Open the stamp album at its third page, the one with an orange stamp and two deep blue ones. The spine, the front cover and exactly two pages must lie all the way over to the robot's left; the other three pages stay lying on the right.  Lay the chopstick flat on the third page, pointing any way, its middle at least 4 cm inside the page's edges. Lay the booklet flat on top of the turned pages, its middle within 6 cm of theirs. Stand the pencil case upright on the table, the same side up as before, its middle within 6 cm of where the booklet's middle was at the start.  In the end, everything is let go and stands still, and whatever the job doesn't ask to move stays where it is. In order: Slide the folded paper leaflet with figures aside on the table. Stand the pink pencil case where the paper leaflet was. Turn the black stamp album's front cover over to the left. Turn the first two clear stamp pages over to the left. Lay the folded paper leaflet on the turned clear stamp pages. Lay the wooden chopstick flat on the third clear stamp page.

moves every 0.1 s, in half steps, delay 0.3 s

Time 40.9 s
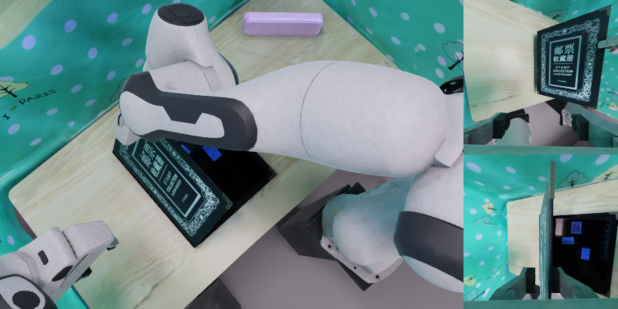C578 R461705305477591464567541561010e559599266 L442695245548586519566451557075e503604165

R400508445509502473500
R403518448502500474500
R404524449495500476500
R407528452490500479514
R409532453483500483506
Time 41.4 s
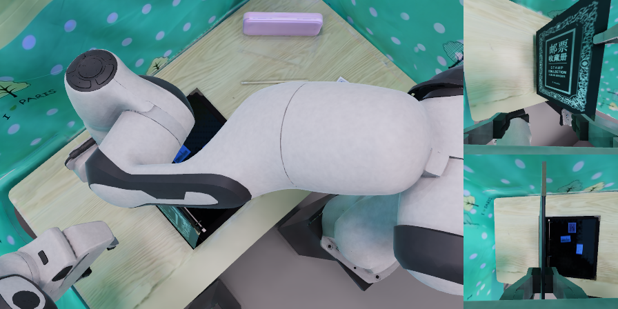C578 R449700293497599484574513567003e555600267 L442695245548586519566451557075e503604165

R412534456477502489512
R417532459474502492505
R429528470477502495515
R439522477480502498505
R453516488486504497505
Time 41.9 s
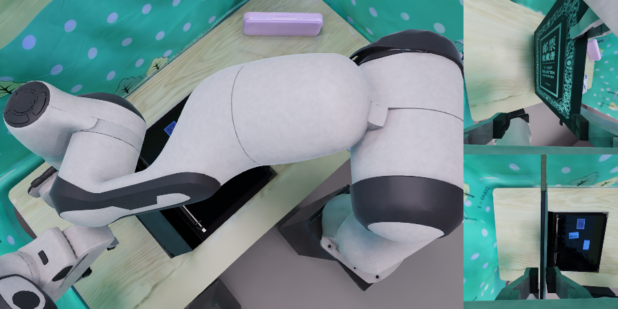C578 R437702283508598482573506568014e544605279 L442695245548586519566451557075e503604165

R465510496490504499500
R472506500493504499500
R476504502496504499500
R477504503496504499500
R479504502496504499500
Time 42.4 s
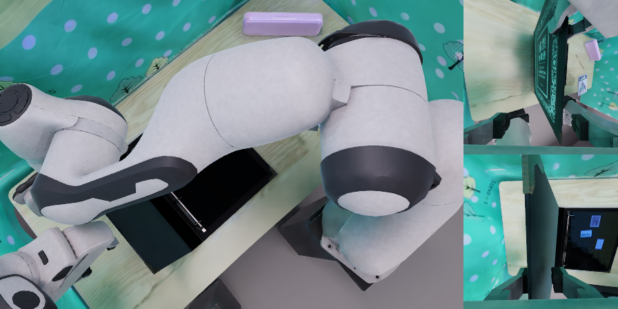C578 R431705279509596475573510567022e538609285 L442695245548586519566451557075e503604165

R480504503
R484506502
R490506502
R496502499
hold
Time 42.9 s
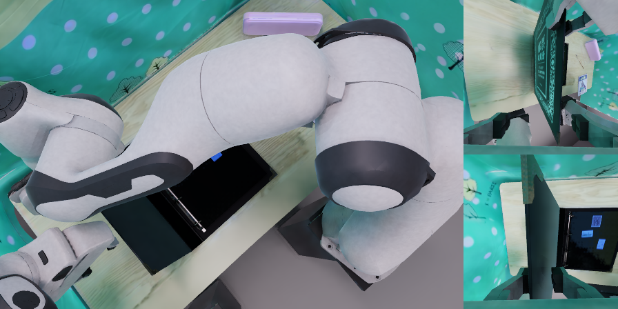C578 R429705279509596474574511566022e536610286 L442695245548586519566451557075e503604165

R503496497
R504496499
R504496499
R506496500
R506496500
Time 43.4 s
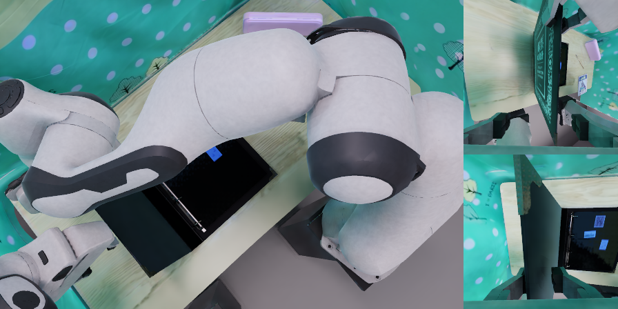C578 R428706279510596472575512566022e535612288 L442695245548586519566451557075e503604165

R506496500
R506496500
R506496500
R506496500 L504508504
R506496500 L509516508500498500500
R506498500 L516532515
R506500500 L522546521500496500500
R506500500500500500517 L522554521
R503500500500500500517 L519556518
R503500500500500500524 L512548511
R500498500499500501515 L506542506
R500476500497500500517 L497538497
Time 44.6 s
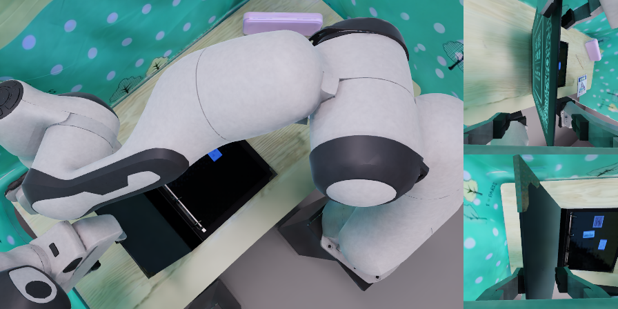C578 R428705279510596473574511566036e535611287 L445699248549585520564450558075e501603167

R500454500497500500508 L491536492
R516438515500500503506 L481540482
R529428528500502506500 L471546472
R560458556502502510500 L461556460
R590496576504500513500 L451564450
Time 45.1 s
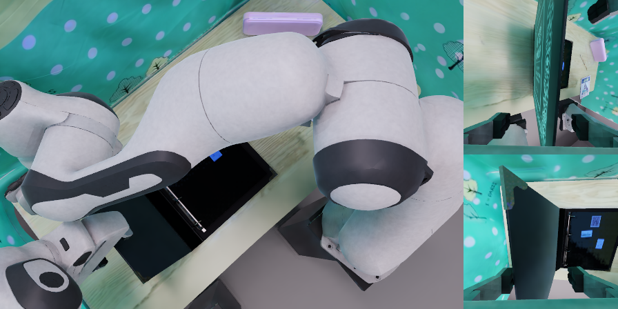C578 R429703279510596474574510566063e537610285 L446706249549585519563451560075e497602170

R615532591507498515500 L447572443
R622550595510500518500 L444578440
R623556597512500520500 L447584440499504504500
R620552594513500521500 L448588441499506504500
R613552590513500521500 L450590446499506504500
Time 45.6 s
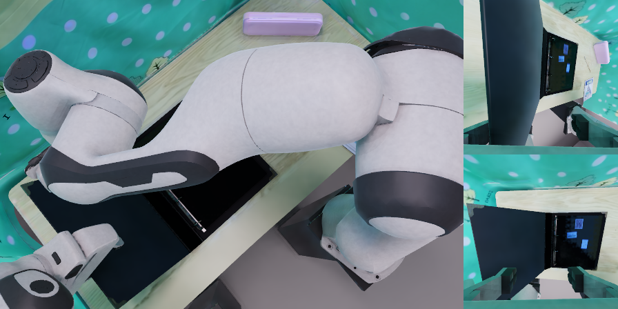C578 R441698291506597478574510566063e547604278 L439714243549584522562449560075e491600175

R608554587513500518500 L451590450499506504500
R599566582512502517495 L454590456
R589576578510502515495 L455592460
R580590572506502514486 L458592465
R572602569503502511492 L461592465
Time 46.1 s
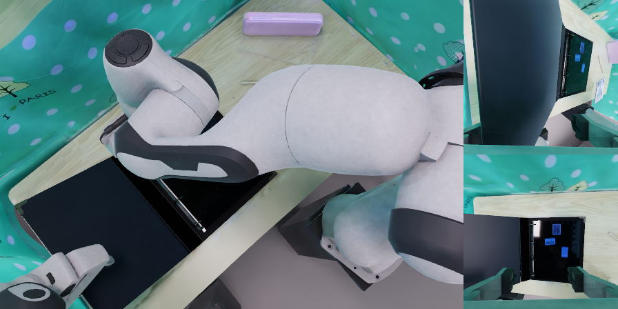C578 R464709309497599486574511566062e557600268 L431729235548585521562450560075e478599186

R561616567502502510483 L466588469
R549632564497502509494 L468584472
R542644563496502507482 L471576475
R538652564494502506495 L474568478
R525646552494500506492 L473556479
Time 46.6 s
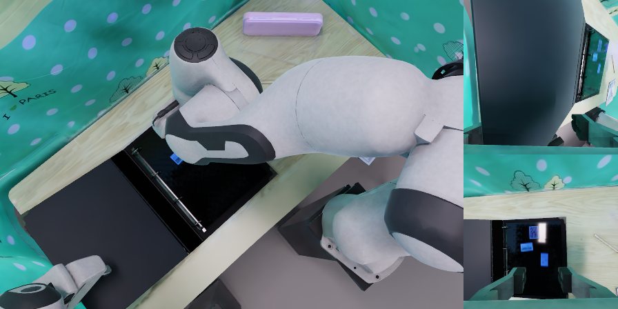C578 R481725322492599493576511565033e557600272 L425745229548585521562450560075e463602202

R512636539494498506500 L473546479
R496614524496498504500 L467528477
R483594517497496506500 L461516471501504504500
R473570513 L458490468503502506500
R472552512 L458468465504504504500
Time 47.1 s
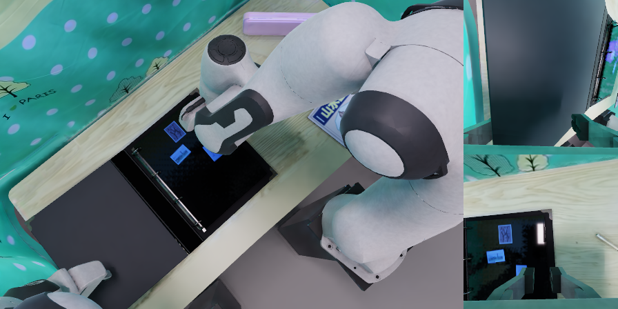C578 R491745330491599492577512562019e552606291 L423756226549585520562450560075e452608212

R475536512 L467434471504504504500
R478526512 L474406478501504504500
R480522512 L492402517496502510500
R483520512 L511408552490502516500
R483522512 L536436596483502523500
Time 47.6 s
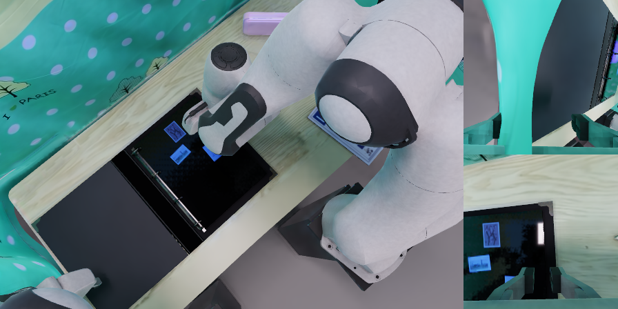C578 R491756331490599491577514562019e547612301 L416756222549585519563451560075e450609212

R483522512 L557464622478504526500
R486520509 L565488635474506530500
R489518506 L565498635469506532500
R493512504 L556500629469506532500
R497504503 L547502626469504532500
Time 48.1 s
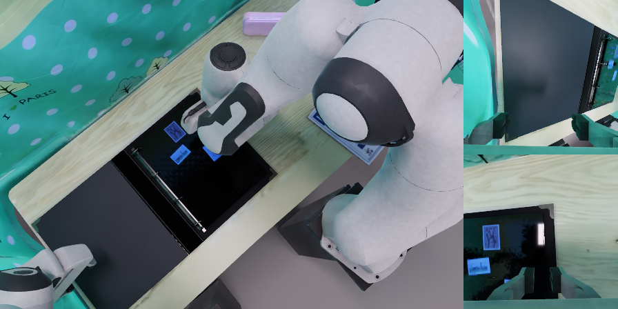C578 R490756332489599491577514563019e547613302 L416745233543589512565460564075e460603206

L539506624472504532500
R501494499 L530512627474504530500
R501492499 L527528610479504524500
R503492497 L527544596485504519500
R503492497 L519556563490504513500
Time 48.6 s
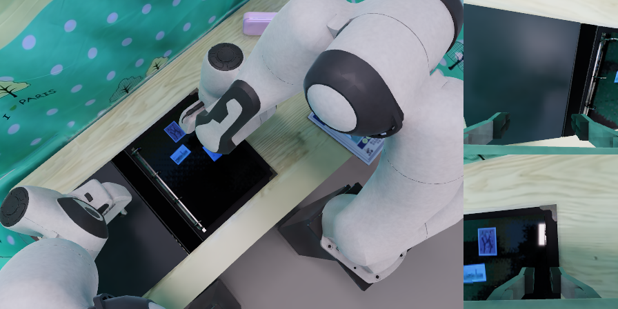C578 R488760333489599490576515563019e545615305 L430746260528596492572485568075e467603214

R503492497 L511560541494502509500
R503492497 L496550521497502509500
R503492497 L489536512502500507500
R504494499 L485516507503500506500
R504494499 L486500509503500506500
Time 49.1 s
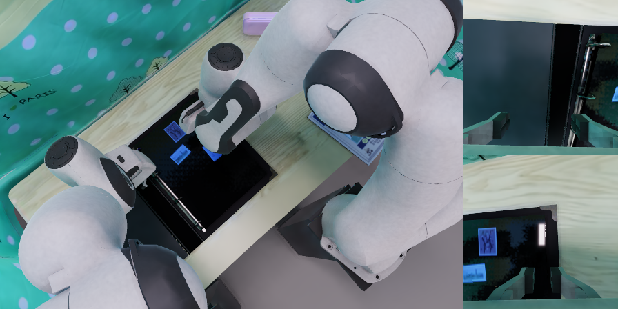C578 R488760333489599491576515563019e545615305 L439753277519596482573498568075e468609228

R504496496 L487492510504500504500
R504498496 L489490509506500506500
R506498494 L489490506504500504500
R504500496 L489490506504500504500
L490490504
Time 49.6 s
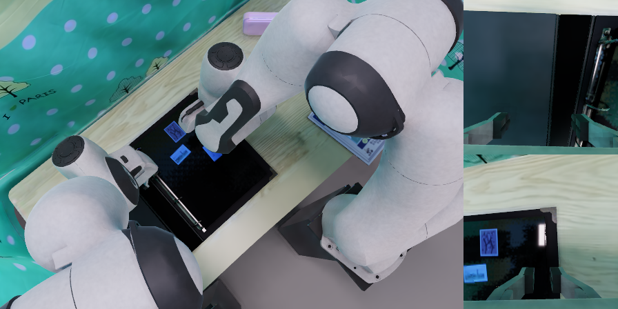C578 R488759333488599491576515564019e545615304 L439758278518596480574500567075e466613234

L493492502
L496492499
L497492497
L499492496
L499492496
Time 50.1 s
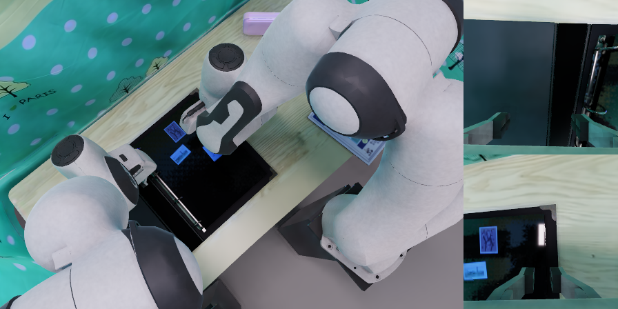C578 R489759332489599491576514564019e545615304 L438758279517597481574500568075e466613233

L500494497
L501494496
L503496494
L504498493
L504500493
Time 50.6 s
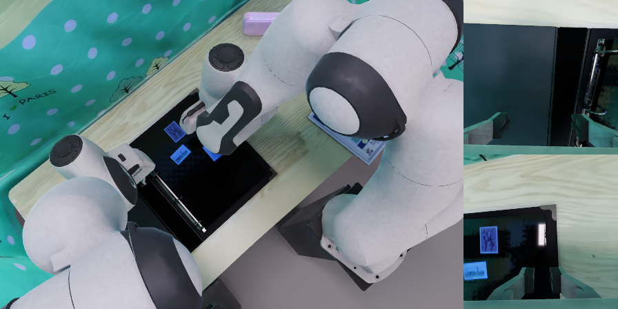C578 R489759332489599491576514564019e545615304 L437757279517597482574500568075e466612233

L504500496
hold
hold
hold
hold
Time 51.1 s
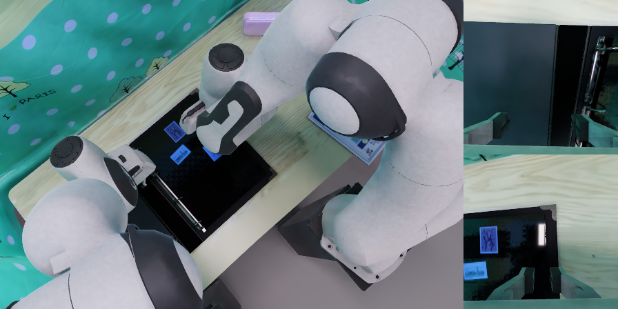C578 R489759332489599491576514564019e545615304 L437757278516597482574500567075e467612232

R501512501 L501508504
R501522501 L502516507
R501522501 L502516507
R503530503497502500500 L502524510
R503536503 L502530513
R501536504 L500532511
R500534506 L499538513
R496530507 L497542514
R494528509 L497544517
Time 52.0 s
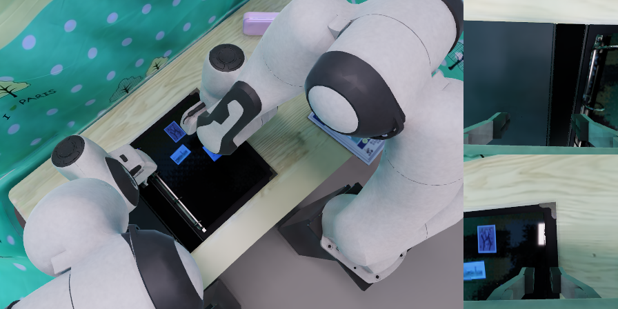C578 R489760332489599490576514563019e545615305 L438757279517597482574500567075e467612233

R493528510 L495540517
R493528510 L493534519
R492530509 L492530517
R490530510 L492526517
R490528510 L493526516
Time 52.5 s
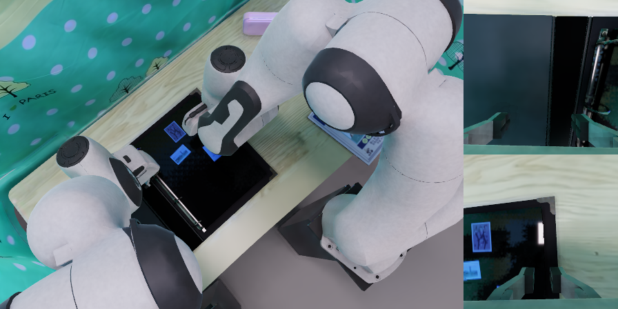C578 R490761331490599489576515563019e545616306 L439759279516597481575501567075e466613234

R490526510 L493526516
R490524510 L495524514
R490522510 L497520511
R490522507 L499512507
R493516504 L500504503
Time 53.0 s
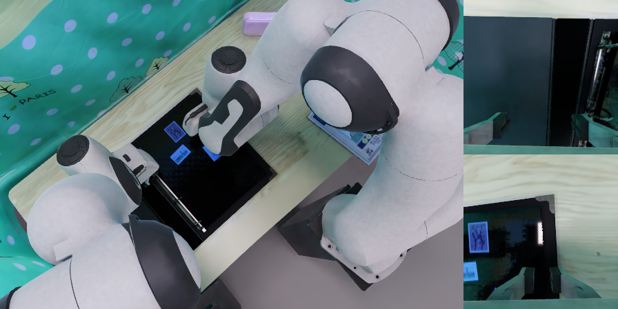C578 R490762332489599489577515562019e544617307 L438761280516597481574501567075e466614236

R494510503
L501492499
R500500500500500500500 L500500500500500500500
hold
hold
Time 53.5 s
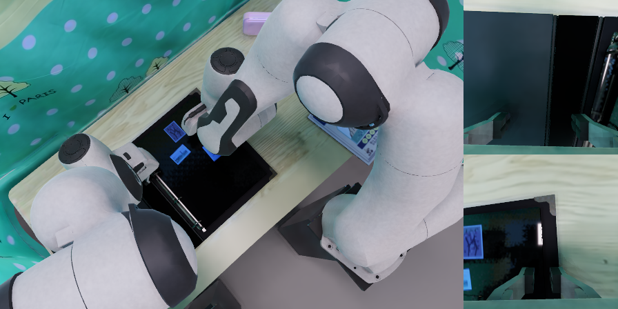C578 R489765332489599490577515562019e542619308 L438764281516597481573501568075e465617239

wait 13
R497500494 L504498501
R494500489 L509496506
R494500489 L509496506
R493500485 L511494508500502500500
R490498479 L513492510
R488498475 L511492508
R487498473 L509492506
R491498478 L509492506
R494498480 L509492506
R494498480 L509492506
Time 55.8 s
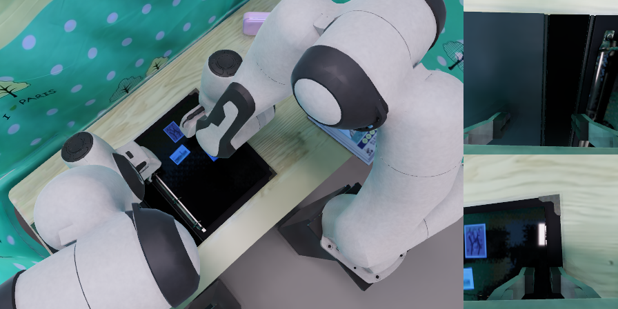C578 R488765331488599490576515563019e542619308 L439764282516597481574501567075e465617239

R494498480 L509492506
R494498480 L509492506
R494498480 L509492506
R494498480 L509492506
R494498480 L509492506
R494498480 L509492506
R494498480 L509492506
R494498480 L509492506
R494498480 L509492506
R494498480 L509492506
R494498480 L509492506
R495478476 L509492506
R497460475497502497500 L509492506
R495442470489498495500 L509492506
R495424468481496493500 L509492506
R492412465469488489500 L509492506
R489408459460482489500 L507492507
R487412456455478492500 L507492507
R484420456452476498500 L506492506
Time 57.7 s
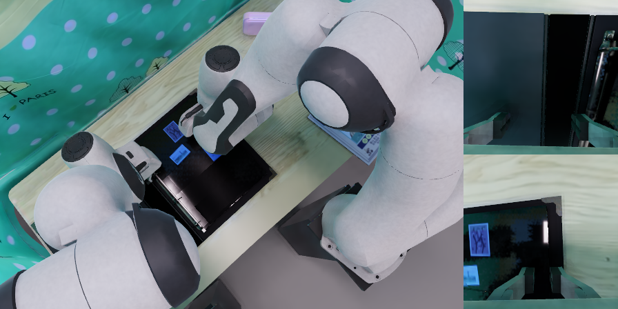C578 R488761331491599486576516563019e544617307 L439764282516597481574501567075e465617239

R481428454449476504500 L506492506
R479434452448474508500 L506492506
R472432448446476512500 L506492506
R467432445447476515500 L506492506
R458432443454480514500 L506492506
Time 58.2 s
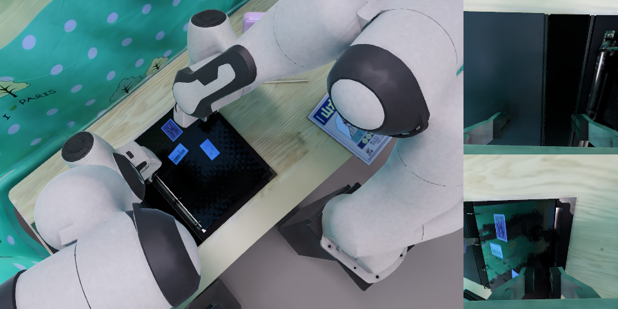C578 R487750329497593462569529567019e551613304 L439764282516597481574501567075e465617239

R454432447463484512500 L503494503
R454430453477492506500 L494488489504500496500
R454426456487498502500 L485482475507500493500
R455426457497502492500 L482468449515500484500
R455424454504506482500 L482456424521500478500
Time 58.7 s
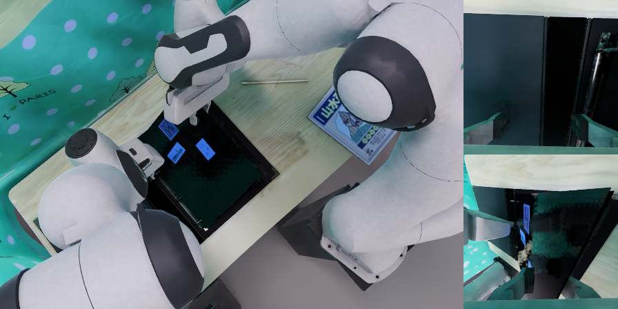C578 R481739323499579439557551565019e553613306 L441763284516597481574501567075e466616239

R458428457510508479500 L494448403526502475500
R462434458512508479500 L507444392528502477500
R471442461514506480500 L518444395528502480500
R475448465514506480500 L528442399529502481500
R477452469517506480500 L531440405528502483500
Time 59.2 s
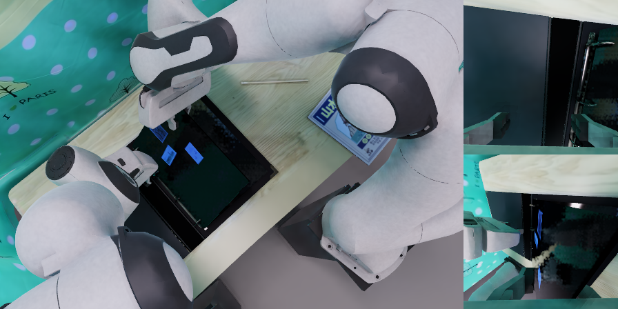C578 R469729317500578438559550563019e550612304 L441757278527596492572485568075e464611230

R481456473515506481500 L528444410527502484500
R478456474517504483500 L526434422524502487500
R477458475518504484500 L526426433522502488500
R481460476517504486500 L520430444518500493500
R481462476515504487500 L518422459515500495500
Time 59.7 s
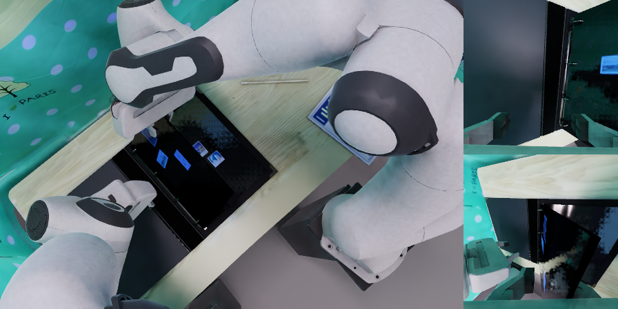C578 R461724312503582443565542563019e547611299 L446748265539592507568466565075e468603215

R481464476517504488500 L516418469514500497500
R481468479515502490500 L517418474510500498500
R481470479514502491500 L512414479507498501500
R478472479515502493500 L511414480
R480476481514502494500 L508418480500498503500
